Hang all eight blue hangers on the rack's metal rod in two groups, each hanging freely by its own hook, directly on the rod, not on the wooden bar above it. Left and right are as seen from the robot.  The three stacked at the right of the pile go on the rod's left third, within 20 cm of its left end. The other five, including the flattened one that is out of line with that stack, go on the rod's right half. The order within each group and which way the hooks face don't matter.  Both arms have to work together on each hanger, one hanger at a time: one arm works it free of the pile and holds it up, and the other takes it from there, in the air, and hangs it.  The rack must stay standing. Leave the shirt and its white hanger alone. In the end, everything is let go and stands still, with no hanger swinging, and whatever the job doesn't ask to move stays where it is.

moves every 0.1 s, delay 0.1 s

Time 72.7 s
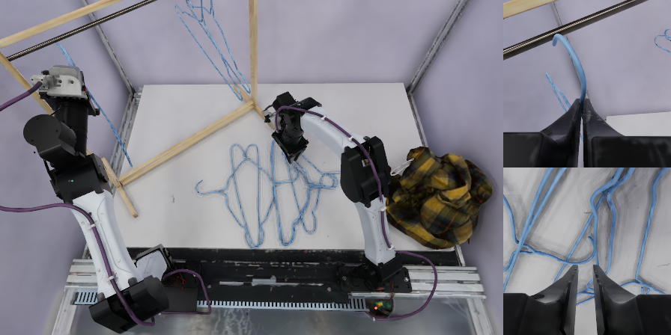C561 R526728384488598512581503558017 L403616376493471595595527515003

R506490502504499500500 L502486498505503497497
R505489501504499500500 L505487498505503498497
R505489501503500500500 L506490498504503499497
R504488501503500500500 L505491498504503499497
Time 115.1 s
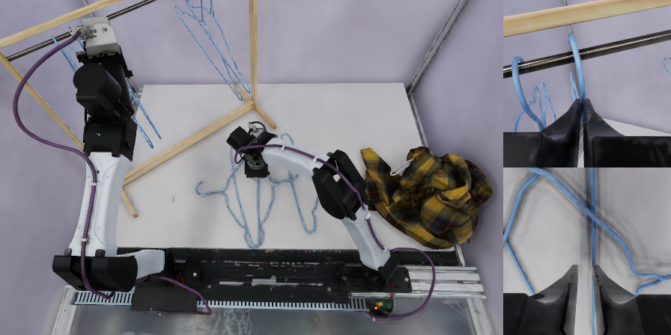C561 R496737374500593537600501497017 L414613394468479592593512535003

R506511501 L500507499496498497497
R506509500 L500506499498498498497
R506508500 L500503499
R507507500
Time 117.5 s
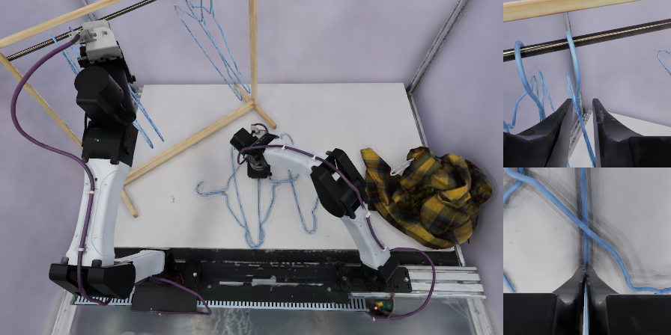C561 R498741374501593536600500497003 L417614389468481593593509534020

R499490492493500500498 L511518477497499499500
R499481485487500501498 L514522481497500498500
R499477476482500501498 L517524486497501497500
R500479470480500500498 L519524487497502496500
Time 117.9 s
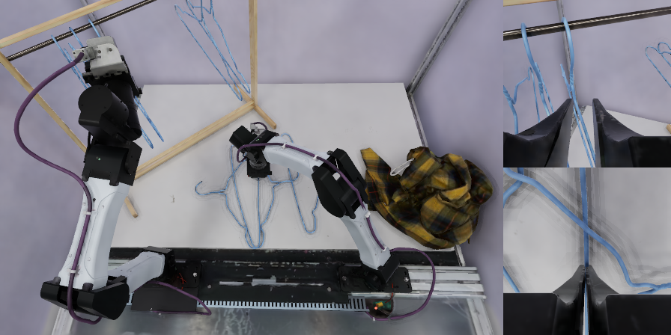C561 R497735373499595531600502499003 L423616380471480594595507531020

R504488462480501498498 L520521489499502495500
R506493457481502497498 L519521489499502495500
R505498454484502497498 L519522491500502494500
R501496452487501499498 L518521491501502494500
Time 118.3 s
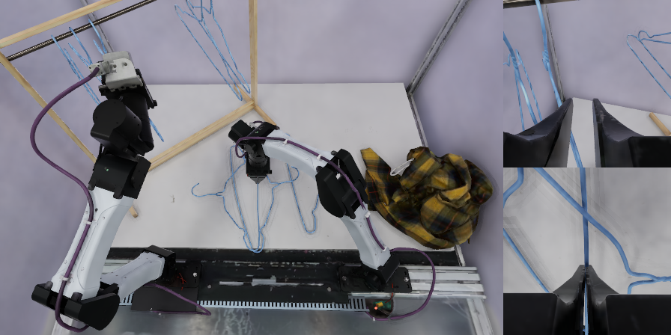C561 R497731365499598518600502498003 L431620377476482595597503525020

R500493453491501500498 L518521493501502493500
R500486455494501501498 L519521493501502493500
R499477465496502502498 L519521493501502493505
R498473473497503502498 L519523493501502493505
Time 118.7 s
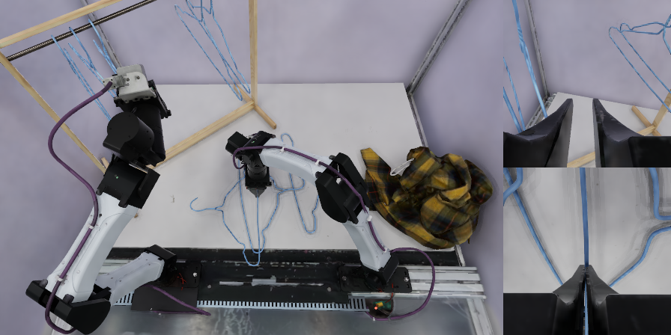C561 R497731353500600510600500500003 L439625375480483597598497519021

R500470485497503503498 L517523492501502493505
R503467493497502505498 L517522491502502493500
R503464507498501511498 L517521489502502493500
R501459520498500517498 L517520488502503493500
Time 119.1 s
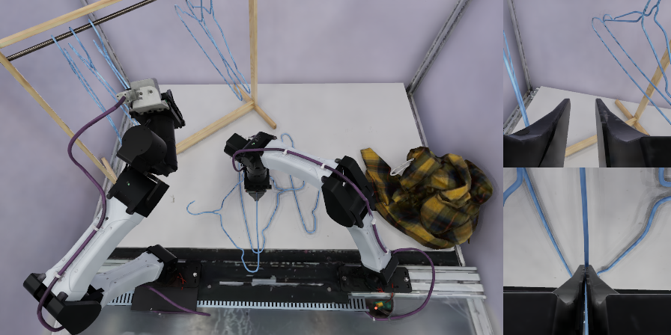C561 R496725348497600507600503499003 L447631372486482597599490513025

R501458533499499523498 L517520487501503493500
R501460541499498526498 L516519486501503493500
R497463542500496528498 L517520485501503494500
R491463541500494531498 L517521485500503494500
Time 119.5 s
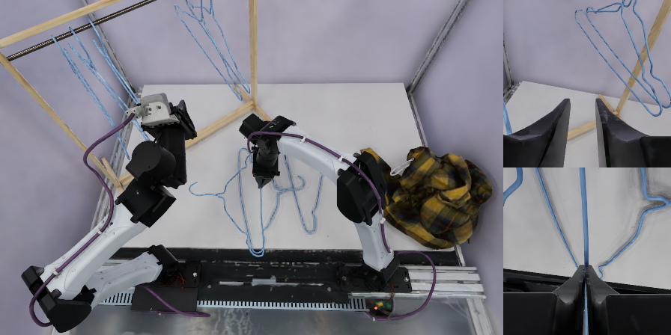C561 R501717360480598506598521495003 L454635367491481598598483506025

R487461542502493532498 L517522486500503494500
R484460542502492534498 L517522488500502494500
R484462542502492533498 L517524490500502494505
R484466542502492533498 L518525492500503494505
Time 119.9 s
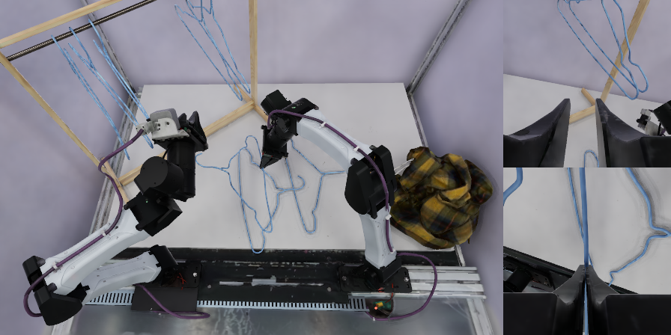C561 R501709371457590507590543497003 L461639363495481598598478500026

R485473541500491532498 L519527496500503495505
R487478540499491532498 L521529499500503495500
R489477540500491532498 L523532505499504495500
R491474540500492533498 L524534508499504495500
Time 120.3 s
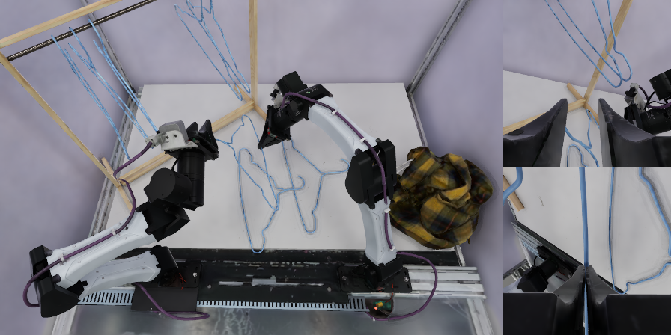C561 R499702384435576506576565500003 L467644361499480598596471495031

R491477527501493525498 L525536512499505495500
R491482514502493518498 L526536514500506495500
R491488503501494512498 L527534518501506495500
R490491499501494509498 L525530519501506496500
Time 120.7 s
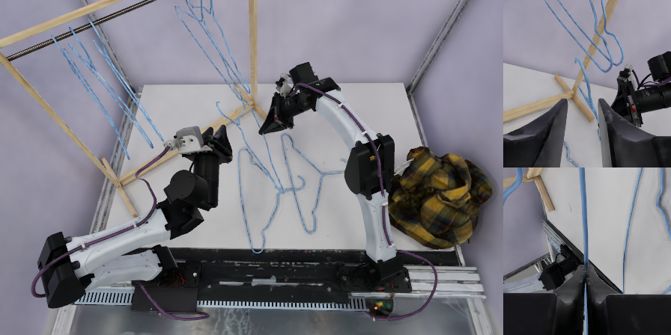C561 R500698393422562505562579501003 L476655365503481598594466491031

R491493500502495507498 L516521516501505496500
R492494501502496506498 L509513516501504497500
R494496501502497505498 L505508516501503498500
R495499501501498503498 L504509518
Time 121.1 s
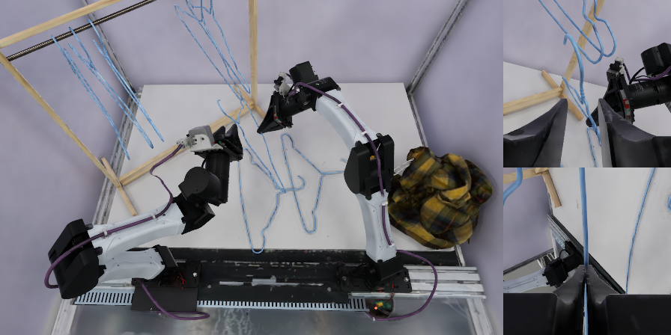C561 R499696393419558504558581504003 L480658370504480598592462488031

R497500500 L505509514
R498502500 L504503511
L503497510
L501495511
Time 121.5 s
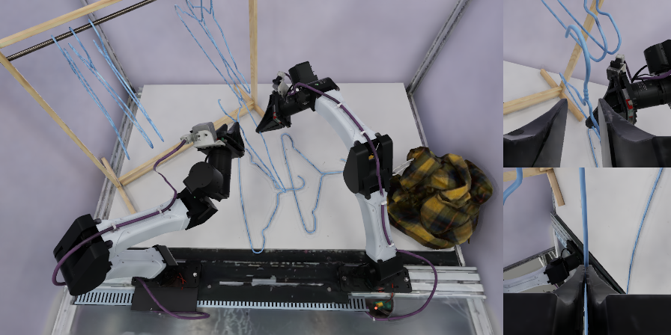C561 R498696393418557503557582505003 L481661374505481598592462488031

L501497512
L502499512
L502499512
L502501509
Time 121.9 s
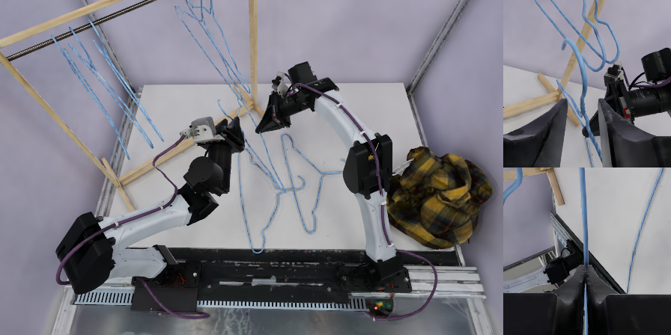C561 R498696393418557503557582505003 L481659377505480598591461487031

L501502506
L500503504
L500504503
L500504503
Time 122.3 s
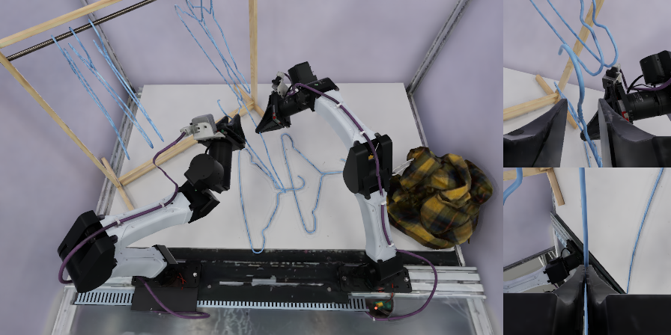C561 R498696393418557503557582505003 L482659378505480598591461487031

L500504503
L500504503
L500503502
L500502501
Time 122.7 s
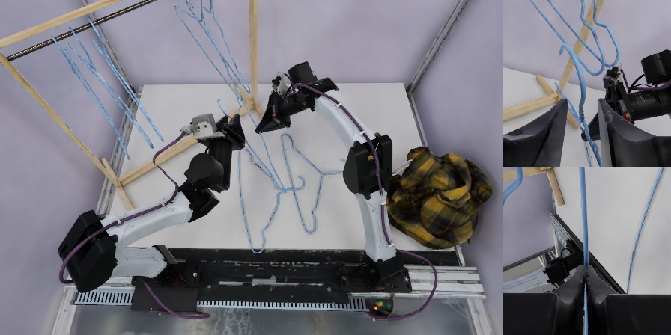C561 R498696393418557503557582505003 L481659378506480598592462487031

hold
hold
hold
hold
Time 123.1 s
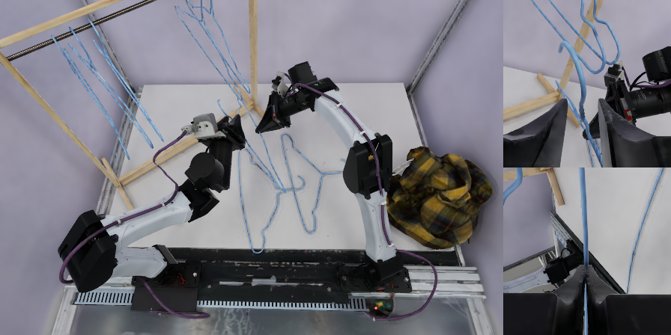C561 R498696393418557503557582505003 L482660378506481598592463487031

hold
L500501500501500500492
L500503500501500500492
L500504500501500500483
L500503500501500500488
L500503500500500500479
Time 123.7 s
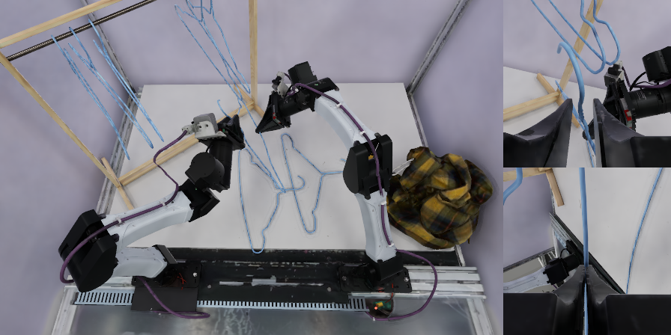C561 R498696393418557503557582505003 L482660378506481598592463487013

L499503500500500500486
L499503500500500500493
L500503499
R501499499499500501515 L500503499
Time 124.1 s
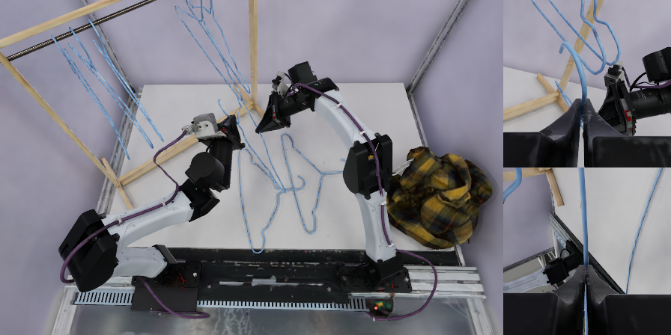C561 R498696393418557503557582505003 L482660379506481598592463487004

R501499499499500501515 L500503499
R500499499499500500513 L500503499
L500503499
L500503500
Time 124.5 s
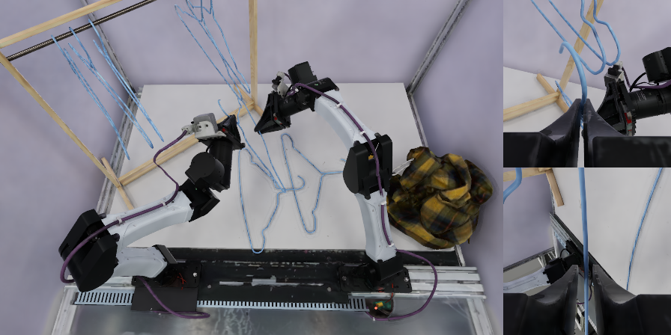C561 R498696393418557503557582505017 L482660379506480598592463487004

L500502500
hold
R504498499
R507495499
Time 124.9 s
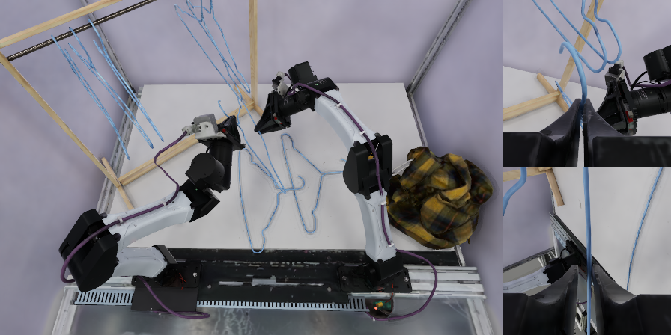C561 R498696393418557503557582505017 L482660379506481598592463487004

R519487500
R530480500
R537488504506497496500 L489490501501498506497
R542500508510494491500 L479481503501496511497
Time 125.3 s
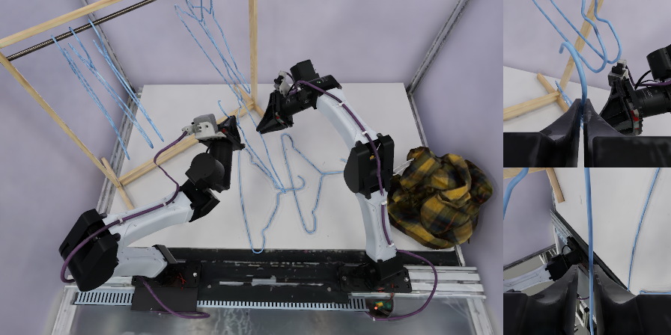C561 R502693393419558502558581503017 L482660379506480598592463487004

R530512500513490486500 L474470511502494515497
R519527491512488481500 L474459516503493516497
R508543481507487478500 L480451521504494516497
R504546478506486476500 L484453524504494516497
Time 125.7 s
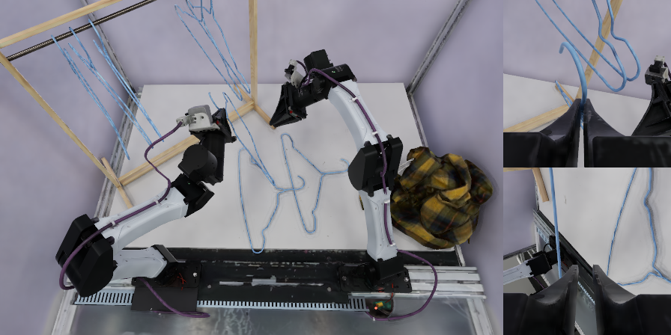C561 R509692393425566506565573519017 L474652384501478598596474493004

R504545481507486476500 L485458525503494517497
R509544485507486476500 L487463526501494519497
R511546490508487476500 L486464526501495519497
R512547492509487475500 L485460525501495519497
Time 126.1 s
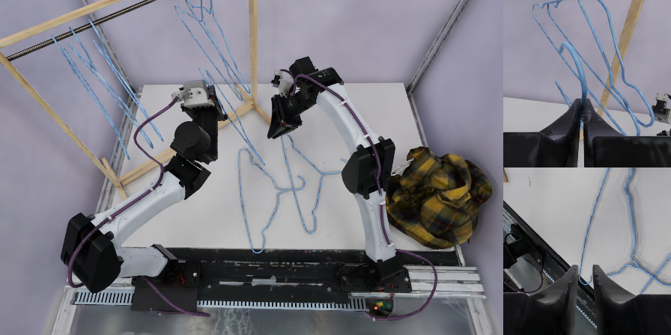C561 R508699387438578502574558533017 L469641392498475597599488499004

R508549490510488476500 L486459525502495518497
R505552487510488476500 L487460526502494518497
R505550487511488477500 L489461526502495518497
R505537493515488481500 L488461527502495517497
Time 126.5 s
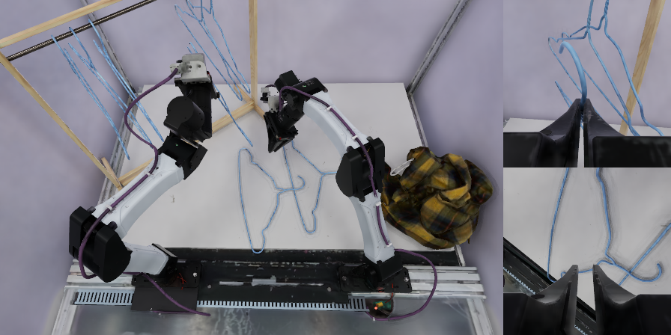C561 R508714381457590497580540544017 L464630401496471596600502505004

R506525499519488483500 L489460525502495517497
R507518503519490485500 L491461522503495515497
R507512506517492488500 L494468517502496513497
R504510505515493489500 L496474515501497511497
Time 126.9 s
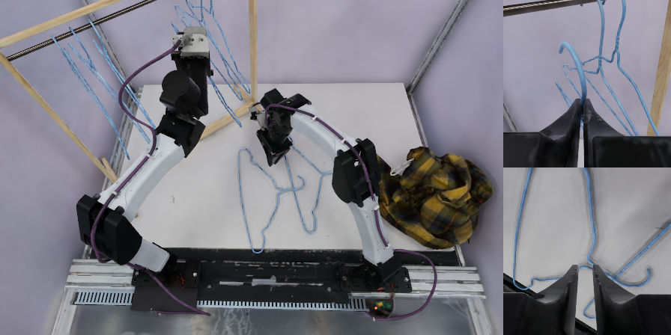C561 R508722378469595502580525555017 L462621408495468594599513510004

R503509502513493490500 L497479513501497510497
R501507500512494491500 L498479511501497508497
R500505499510494492500 L498481509502497507497
R501502500510496493500 L498482507502498506497
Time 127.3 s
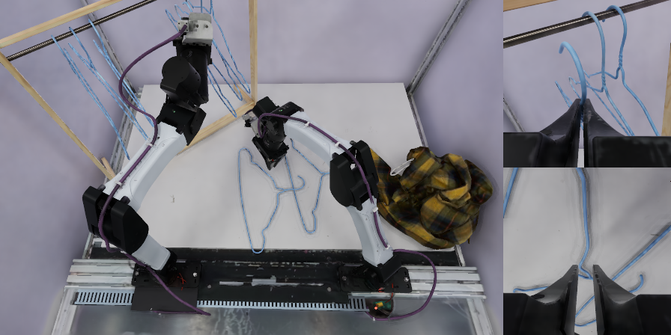C561 R507726377477597508577513562017 L462617414495466594597521512004

R503501502509496494500 L497483505502498505497
R505501502507497495500 L496483503502498504497
R503500501507497495500 L497483503502498503497
R502500500507497495500 L497483504502498503497
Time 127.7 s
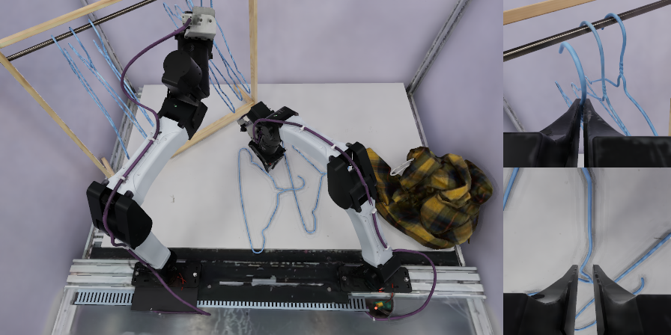C561 R506727376480597511576508564017 L462615416495465594596523513004

R502501498507497495500 L497484504502498503497
R503500498506497495500 L497486502501498503497
R504498501505498496500 L497488500
R505496503505499497500 L497488498
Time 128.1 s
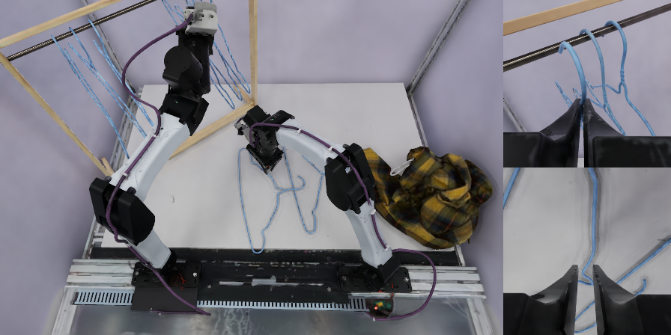C561 R505729375483598513575505566017 L462614418495464593596525515004

R506495504504499498500 L497488497
R506495504504499498500 L497489497
R505495503504499498500 L497489498
R505496503504499499500 L497491498
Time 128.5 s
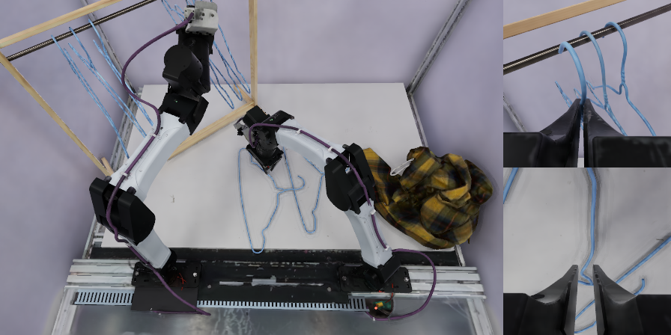C561 R505729375483598514575503566017 L462613417495464593595526515004

R504497502503500499500 L498494499
R502499501
hold
R500503500
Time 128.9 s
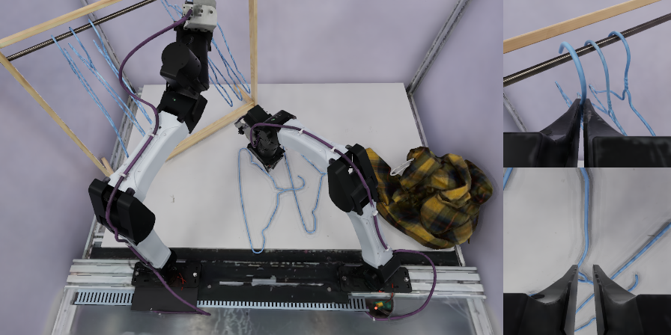C561 R506727376484597517575500567017 L461611417495464593595526516004

R499503499
R499503499
R499503499
R500503499
R500502499
R500502499
R500502499
R500502499 L498498504
R500502499 L496497510500499500497
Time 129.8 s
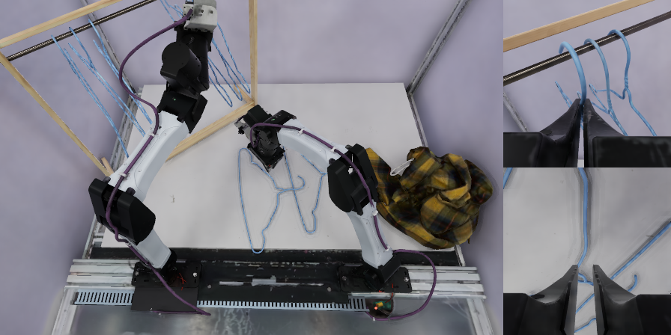C561 R506727376484597518575500567017 L461611417495464593595526516004

R500502499 L494498512
R500502499 L494502513500499500497
R500502499 L496506511499499500497
R500502499 L497505510
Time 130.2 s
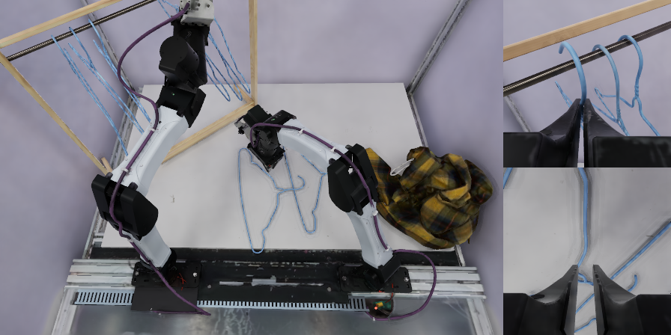C561 R506727376484597518575500567017 L459610421492463593595526519004

R498510501 L497504509500500499497
R496518503 L496504509
R496518503 L498503506
R496523504 L499503506498500497497
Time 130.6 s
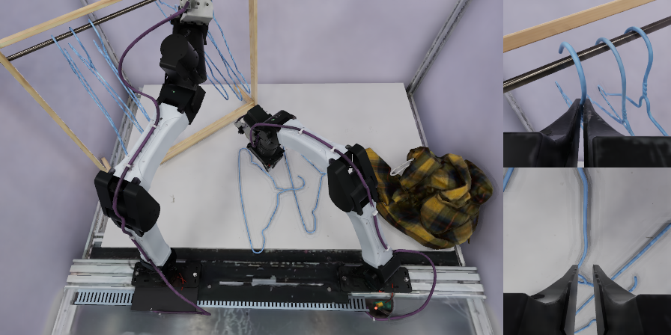C561 R506728377484597518575500567017 L457612424490464593594527520004

R496524503 L500503505497500495497
R496520503 L500502504497501495497
R497519503 L499506502494500493497
R497518502 L499509503491500492497
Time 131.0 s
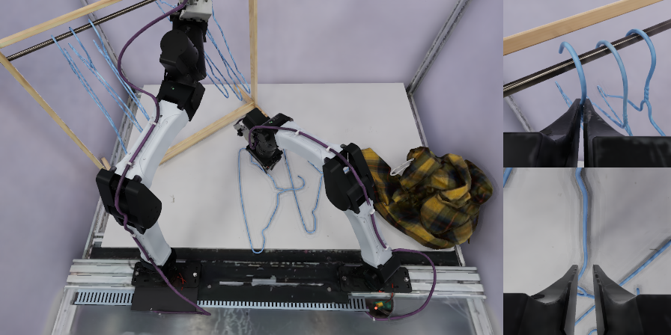C561 R505732378484597518575500567017 L457612425490466594595526519004

R498515501 L499508502492500492497
R498516501 L499509501491500492497
R498517501 L500512501490500492497
R498516501 L500511501491500493497
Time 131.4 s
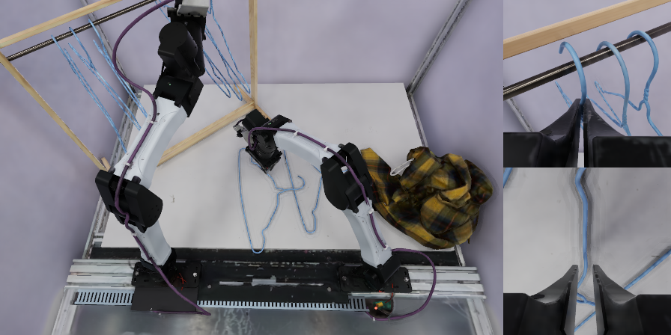C561 R504734378484597518575500567017 L456611425489473596596522517004

R499517501 L500511501491500492497
R499517501 L500513501491499492497
R499515500 L501512501493499493497
R499513500 L500511501495499495497
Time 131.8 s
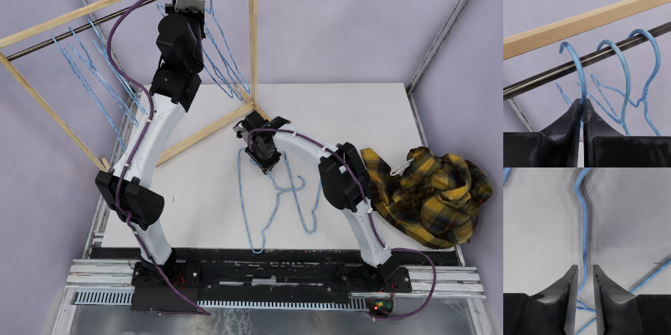C561 R504737379484597518575500567017 L456612426488480597597518516004

R500511499 L501510500496499496497
R500510499 L501507500498500497497
R500510499 L501505500499499497497
R500510499 L501503500
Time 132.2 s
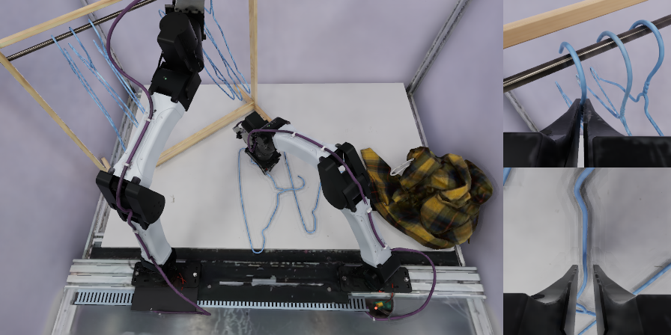C561 R504737379484597518575500567017 L456614426487483598597517516004

R500508499 L501503500
R501506499 L502502500
R500502499 L502502500
L502502500
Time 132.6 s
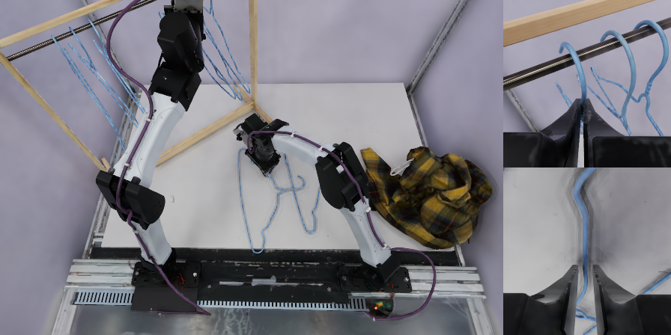C561 R504740378485597517575500567017 L456614426485483597597515517004

L501502501
L501502501
L501502501
L501502501
L501502501
L501502501
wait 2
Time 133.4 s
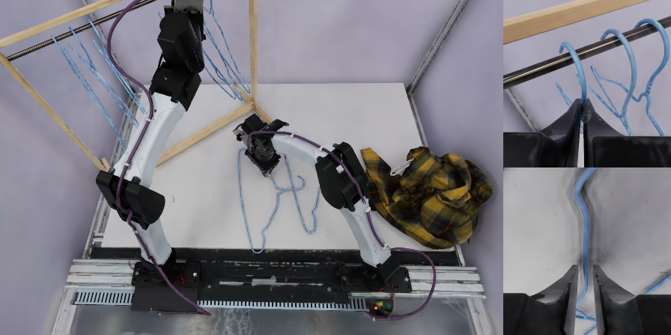C561 R504740378485597517574500567017 L456614426485483597597515517004

hold
R500499501500499500492 L500500500499501500518
R500499501500499500492 L500501500499501500518
R500499501500499500495 L500500500499501500516
